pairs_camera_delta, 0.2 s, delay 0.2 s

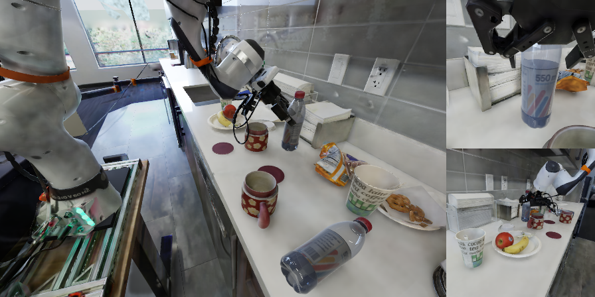R 264 -106 656, 72 67 17, -31 53 -79, 88. Camera 412, -4 -83 -56

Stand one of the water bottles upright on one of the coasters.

position x=+7 y=+6 z=+3 rotation rx=-0.2 ry=-0.5 rz=-0.9
